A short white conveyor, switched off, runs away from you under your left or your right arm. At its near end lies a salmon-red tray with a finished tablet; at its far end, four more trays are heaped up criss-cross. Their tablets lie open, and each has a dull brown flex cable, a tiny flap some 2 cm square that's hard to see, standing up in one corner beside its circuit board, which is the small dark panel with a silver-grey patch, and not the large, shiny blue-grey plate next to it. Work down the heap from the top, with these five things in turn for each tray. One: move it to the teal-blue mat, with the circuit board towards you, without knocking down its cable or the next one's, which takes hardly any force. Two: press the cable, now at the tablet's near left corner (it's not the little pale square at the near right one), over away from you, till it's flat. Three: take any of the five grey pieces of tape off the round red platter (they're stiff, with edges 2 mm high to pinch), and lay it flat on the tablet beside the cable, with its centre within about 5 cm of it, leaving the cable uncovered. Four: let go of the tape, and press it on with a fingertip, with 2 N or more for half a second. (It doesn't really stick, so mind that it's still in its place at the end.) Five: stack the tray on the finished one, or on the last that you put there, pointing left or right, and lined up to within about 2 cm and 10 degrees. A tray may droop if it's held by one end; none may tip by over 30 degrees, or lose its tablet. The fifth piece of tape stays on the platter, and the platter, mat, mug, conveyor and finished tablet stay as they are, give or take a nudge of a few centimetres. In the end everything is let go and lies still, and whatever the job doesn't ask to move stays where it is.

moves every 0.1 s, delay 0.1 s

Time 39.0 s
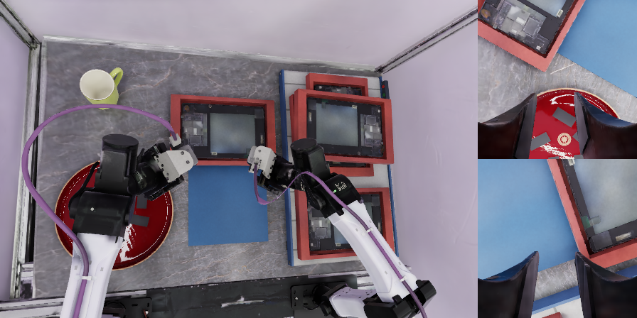C574 R563696268445581522536498593040 L503681269563570534549498413040

R542482479497526499500 L549505513504519497500
R543483479497526499500 L549505512504520497500
R543486477496526499500 L549506511503520497500
R545489473494526499500 L549507509503520497500
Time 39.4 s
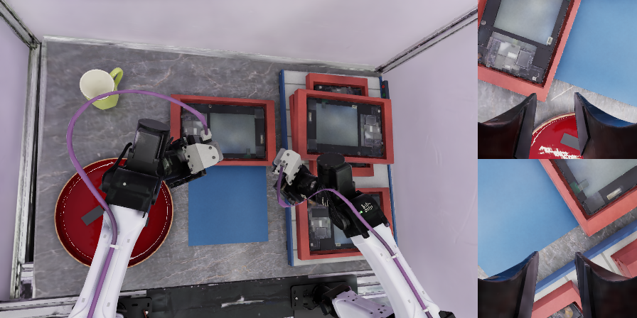C574 R575689264451580535556498583040 L517684275569568525534500406040

R545490472493526498500 L549508507502520498500
R545490471493526498500 L548510503500520498500
R544492470493525498500 L544509501500519498500
R545494469493525498500 L540509498499518498500
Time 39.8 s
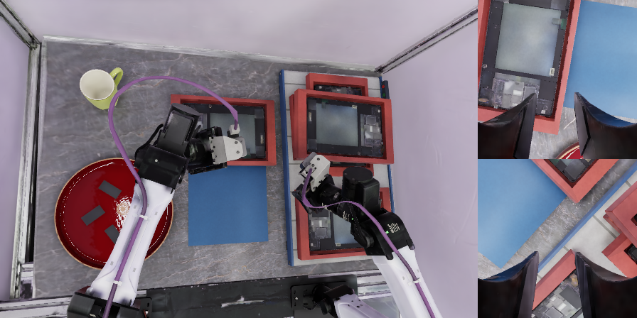C574 R587684259461581544573499568040 L531686281573566515517504402040

R545494469493525498500 L530508494498514499500
R545494469492526498500 L522505492498511499500
R544495468492525498500 L513503489497508500500
R544495468492525498500 L508501489497506500500
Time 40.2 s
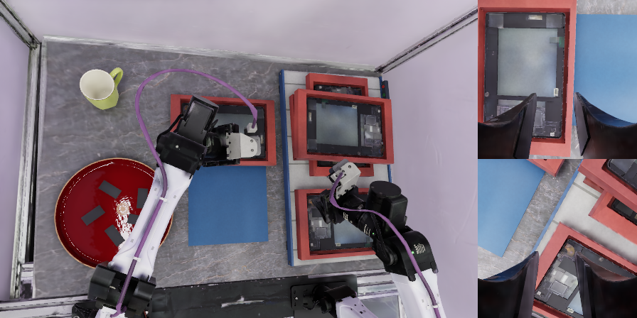C574 R600679253472582550587500549040 L539688283575566508506505400040

R543495467492525499500 L507501489497504499500
R541494468492524499500 L506502489497504499500
R529497474493518499500 L506503489496503499500
R524497477494516499500 L506503489496503500500
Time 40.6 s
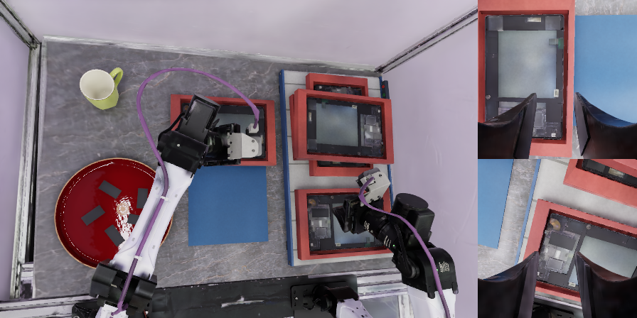C574 R613676246484584552596501529040 L540688283575565507504505400040

R521495481495514499500 L505504490497503500500
R522492482497514499500 L504503493498502500500
R519490485498513499500 L502502497
R515490487499511499500 L500502499
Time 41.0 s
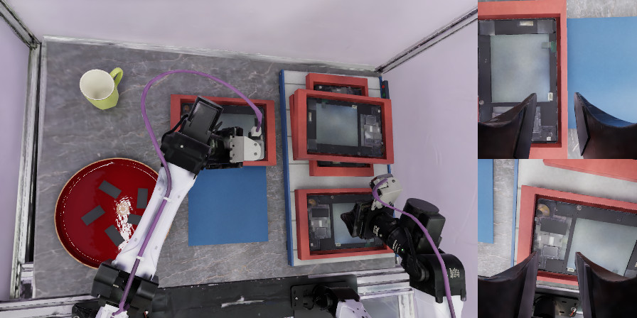C574 R619676242491587549599501517040 L541688281576565503501503400040

R513491488499509499500 L499502500
R513492489499509499500 L499502500
R512492489499508499500 L499502500
R510492490499507499500 L499502500
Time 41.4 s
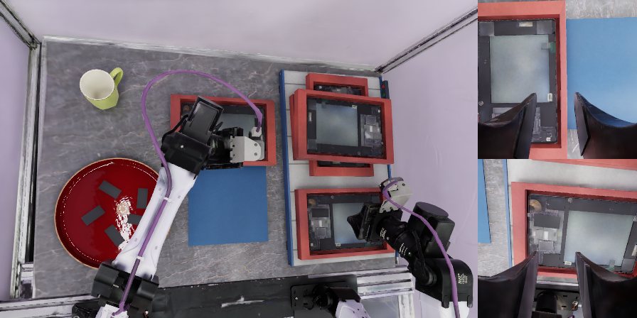C574 R623675240494587549600501510040 L541688281576565503501503400040

R510492490500507500500 L499502500
R510492491500507500500 L499502500
R507493492500506500500 L499502500
R503494493500504499500 L499502500
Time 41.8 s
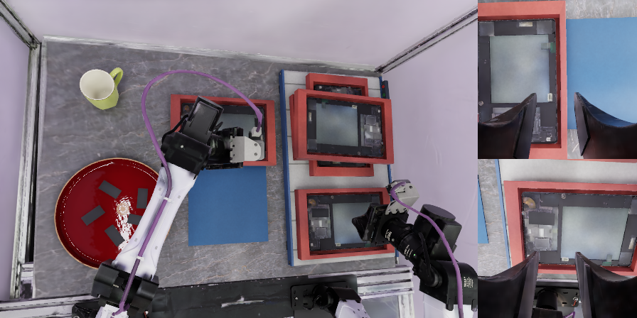C574 R626674239497587549600501505040 L541688281576565503501503400040

R501495494500503499500 L499502500
R501495494500503500500
R502495494500503500500
R501495495500503500500
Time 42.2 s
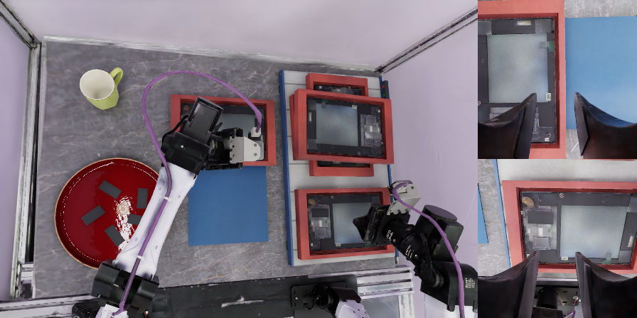C574 R626674238497587548600501504040 L541689280576565502501502400040

R501495496
R501497497
hold
hold
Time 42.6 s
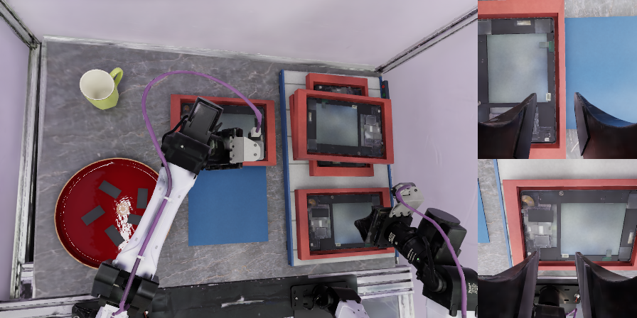C574 R626672237498587549600501502040 L541689280576565502501502400040

hold
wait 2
L501504500500500500505
L502508499500500500505
L505520497
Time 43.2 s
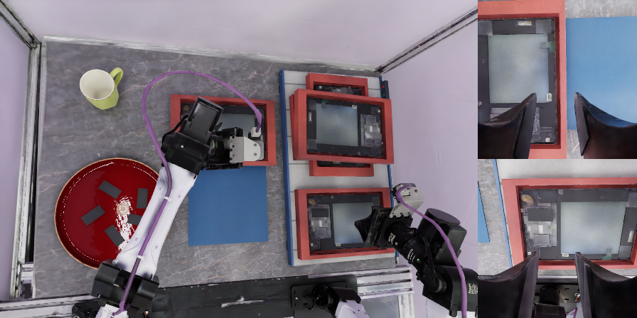C574 R626672237499587549600501502040 L541689280576565502501502400043

L508528496
L512534495
L515532497503499499500
L513528502505499498500
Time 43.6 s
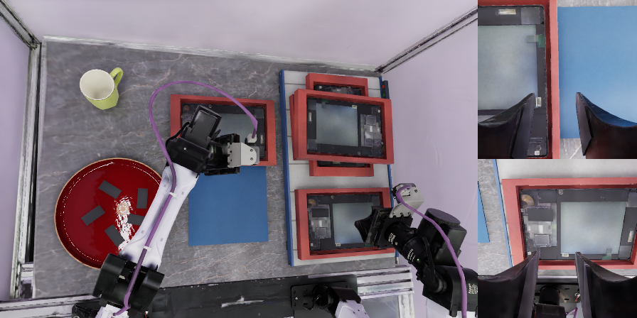C574 R626672237499587549600501502040 L542702277575566499500498400044

L510524507506498498500
L506517510506498499500
L504516510505498499500
L503516508503498500500
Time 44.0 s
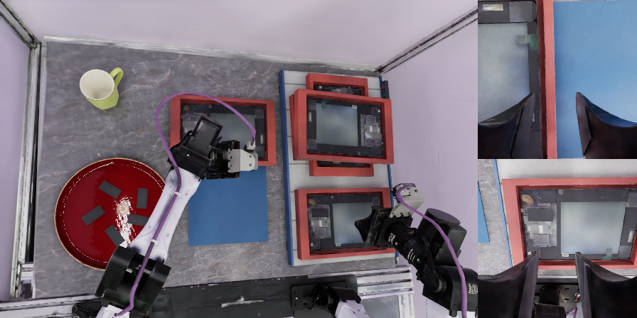C574 R626672237499587549600501502040 L545710276576565500500500400044

L501519504
L500518503
L500515502
L500512503
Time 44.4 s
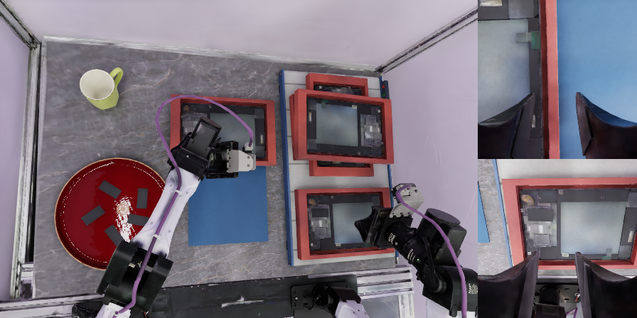C574 R626672237499587549600501502040 L545715277576565501500502400044

L500511503500498502500
L499512502499498503500
L499512501499498503500
L498511500499498503500
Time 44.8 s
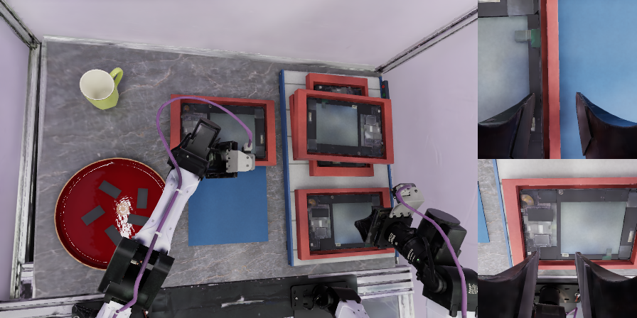C574 R626672237499587549600501502040 L545717277576565502501502400044

L499509500499498503500
L498509499499498503500
L498509499498498503500
L498509499498498503500
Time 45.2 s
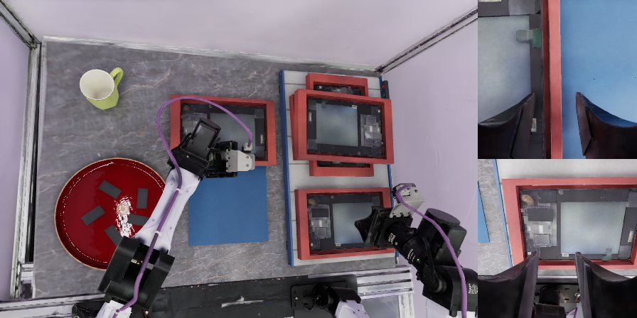C574 R626672237499587549600501502040 L545717278576564503501503400044

L498509498498499503500
L498509498498499503500
L498509498498499503500
L498509498498499503500
L498509498498499503500
L498508498498499503464
L498507498498499502464
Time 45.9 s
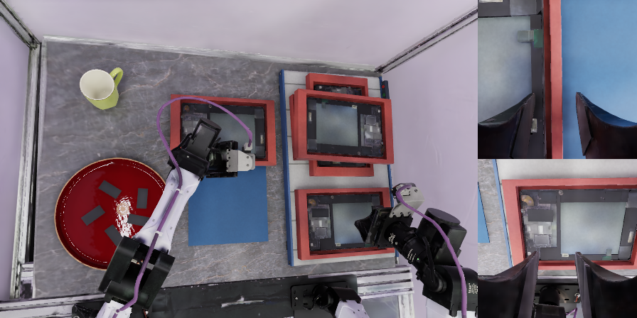C574 R626672237499587549600501502040 L545717278576565504501504400040

L498505496497500502475
L497504496
L498504496498500502500
L498503496
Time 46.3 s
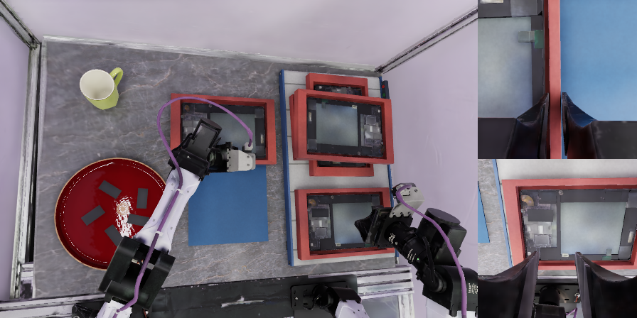C574 R626672237499587549600501502040 L546717278576564504502504400012

L497506496498500501504
L496509495
L495510495
L496506496
L497504497
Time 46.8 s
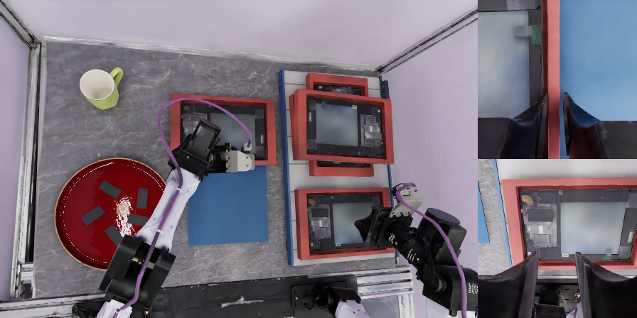C574 R626672237499587549600501502040 L545719278576565503502503400015

L497503497
L498502498
L498502498
L498501498
L498502498
L498502498
L498502498
L498502498
L498502498
L498502498
L498501498500501500485
L498502498500501500485
L498502497499501500489
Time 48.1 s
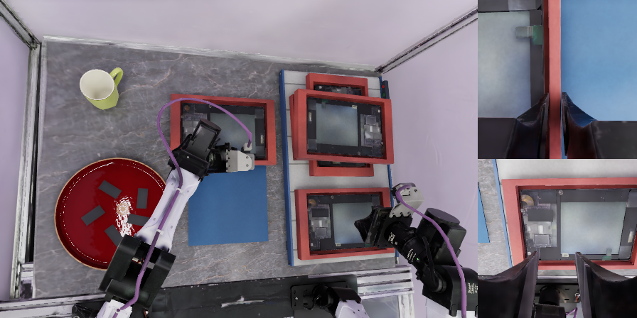C574 R626672237499587549600501502040 L545719278576565504502503400012

L498502497499501500489
L498502497499501500489
L499498499501501499490
L501494501502501498490
L504482506506502495490
L508470512510503492490
L511453516513504490490
L514437519516505488490
L514420519516504487490
L514421518516504488490
L514424519517504487490
L513430517517505487490
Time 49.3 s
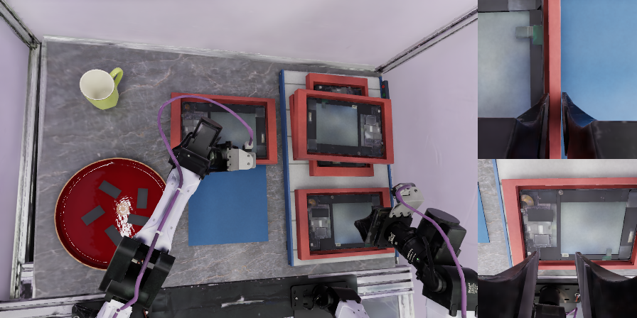C574 R626672237499587549600501502040 L545716279576565504502503400012

L513417515517504487490
L513417515517504487490
L514417517518504487490
L513422517519505487490
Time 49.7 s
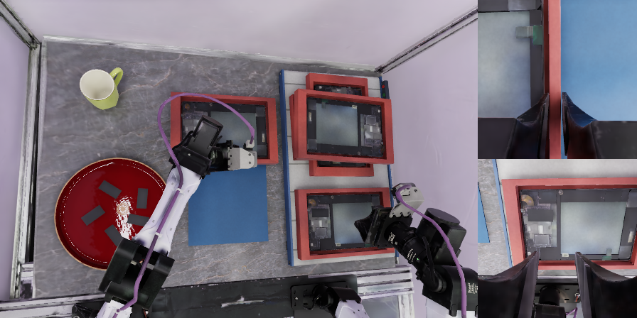C574 R626672237499587549600501502040 L545714279575566503503502400012

L513428515518505487490
L513421512517501487490
L513422512518501487490
L513425512517502487490
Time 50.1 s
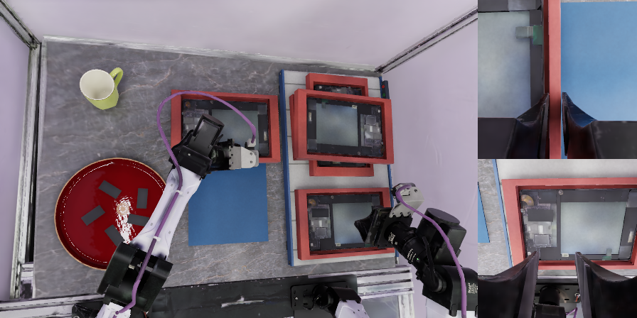C574 R626672237499587549600501502040 L546710279576565505503503400012

L514425509516499489490
L515434504514492490490
L517438499512485490490
L517441497512479490490
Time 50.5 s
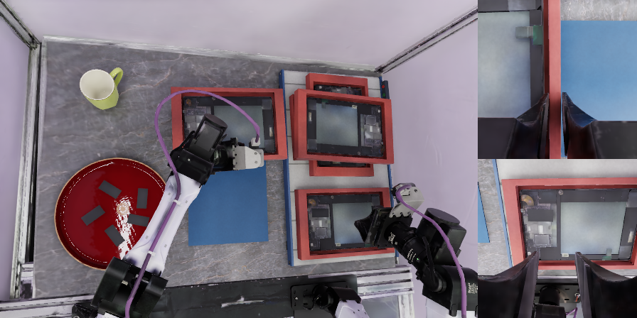C574 R626672237499587549600501502040 L547701278578562510508505400012

L516444499512475490490
L515449503512472490490
L513453506511469490490
L512455507510468490490
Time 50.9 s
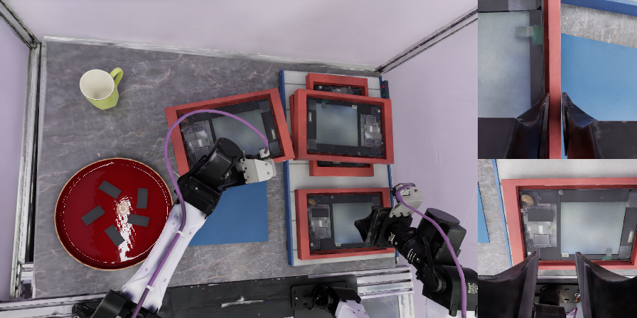C574 R626672237499587549600501502040 L551697271574562524528504404012

L512455507510467489490
L514455509511466489490
L516456510510465489490
L519459513510465489490
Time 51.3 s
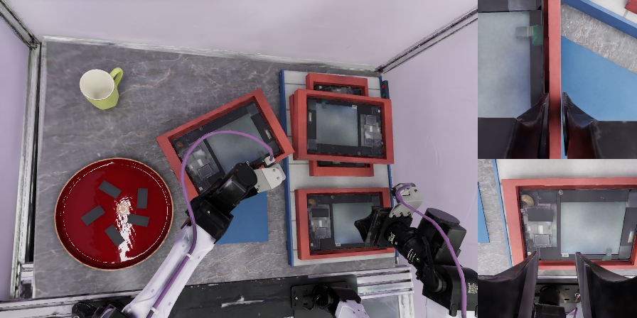C574 R626672237499587549600501502040 L555696266565564541552503415012

L520462514509464490490
L520465516509463490490
L522468518508463491490
L523473519507463492490
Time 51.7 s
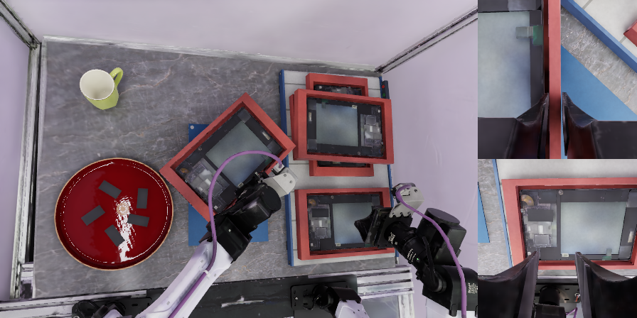C574 R626672237499587549600501502040 L562695262552563557573501432012

L520479517505463494490
L515483514505462496490
L512485512504462498490
L508488512505464499490
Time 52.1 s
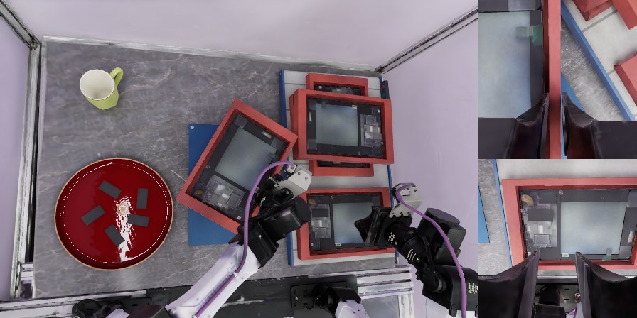C574 R626672237499587549600501502040 L572696262536564568589499455012

L504492512505465500490
L496502514505469501490
L490509517505472502490
L486514519506476502490
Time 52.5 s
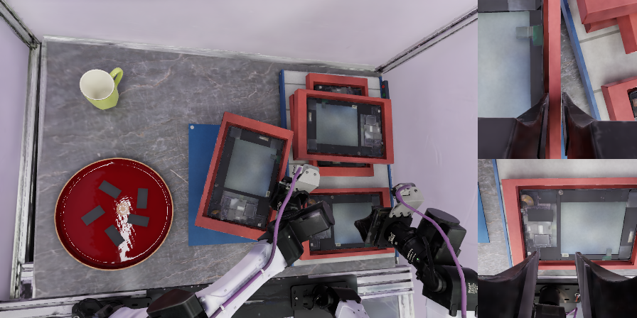C574 R626672237499587549600501502040 L579699262518565574598497479012

L486515520506479503490
L488511519507483502490
L489506519508486501490
L488503516508490501490
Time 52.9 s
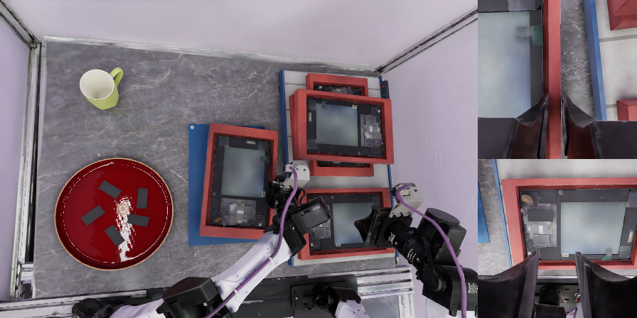C574 R626672237499587549600501502040 L578711263506568573600499493012

L488501513508492502490
L487503510507494502490
L485507508505494503490
L484506507505495504514
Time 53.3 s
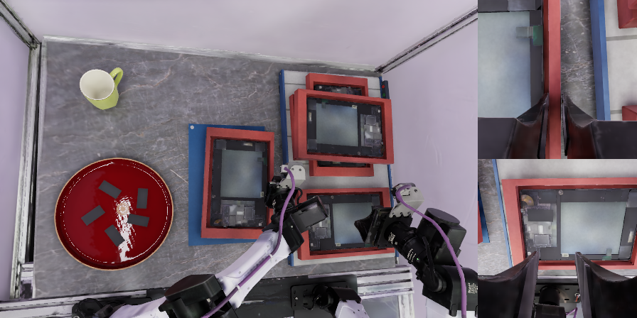C574 R626672237499587549600501502040 L577715263504568573600498496012

L486502507504495503508
L487500507504495503507
L488499507504496503500
L489490507504496503500
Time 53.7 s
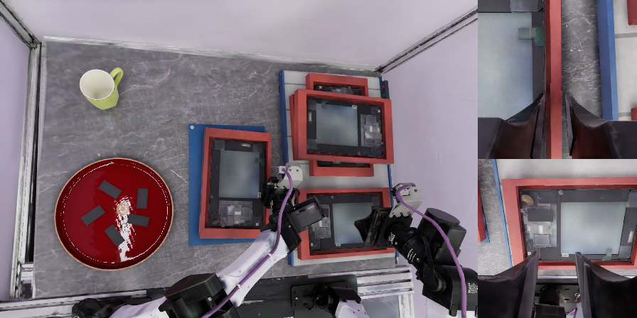C574 R626672237499587549600501502040 L576717263503568573600499497020

L489481507504496502500
L487462505503496502500
L486443503503496501500
L477434494501496499487
L468431486500497498487
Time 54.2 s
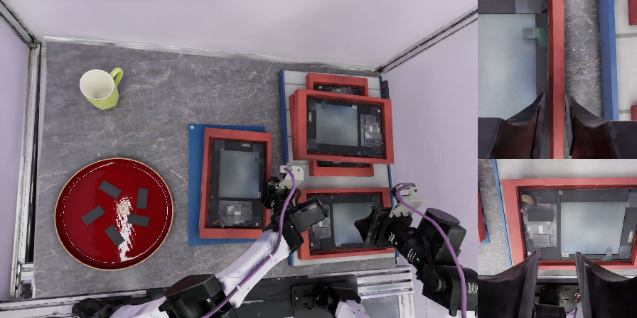C574 R626672237499587549600501502040 L576713263502569573600501497018

L458445477498497499492
L453464471495497500500
L452486468493497502500
L463498476494497503500
